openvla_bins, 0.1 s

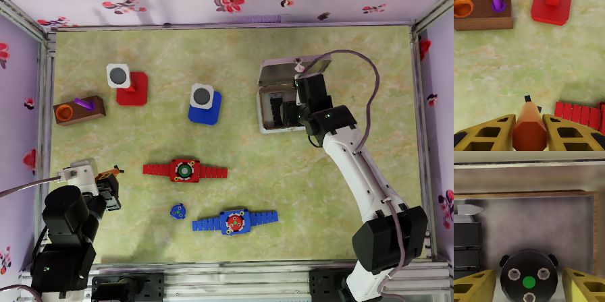R 203 -119 828, -2 -26 97, 100 -9 0, 48. L -298 61 692, -9 -58 81, 98 -17 -1, 18. Camera 862, 0 -9 -100

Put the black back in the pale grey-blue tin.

128 127 114 135 126 127 156 128 128 128 128 128 128 9
